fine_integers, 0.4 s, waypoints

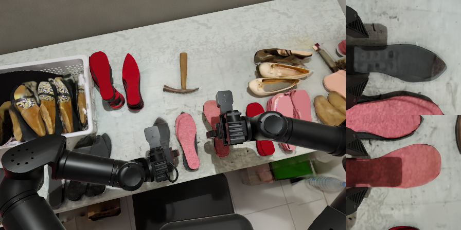R 307 -182 99, 4 -2 -100, -5 -100 1, 58. L 264 56 44, 9 1 -100, 9 -100 0, 73. Camera 218 22 958, 23 -4 -97, -15 -99 0
30736,-18186,9939,31243,-793,572,5768,26409,5585,4435,-31283,-1397,-1404,7307

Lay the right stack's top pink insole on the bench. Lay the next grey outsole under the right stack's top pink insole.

28965,-1529,7727,31209,-1670,221,3890,26571,20750,10658,-31159,-1416,-3138,7320
